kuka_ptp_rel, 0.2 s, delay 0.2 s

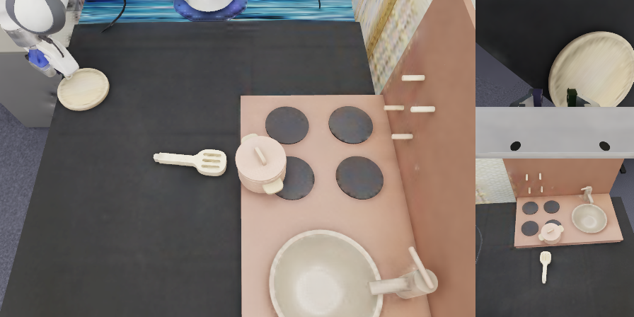R joints -55 27 4 -137 30 158 3, 299 -367 32, 15 17 -97, 61 76 22, 29. Camera 912 88 749, -45 -1 -89, 1 100 -1

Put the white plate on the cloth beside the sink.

PTP_REL {A1 -0.08, A2 0.45, A3 0.08, A4 0.28, A5 0.09, A6 0.21, A7 -0.14}
GRIP(28.2)
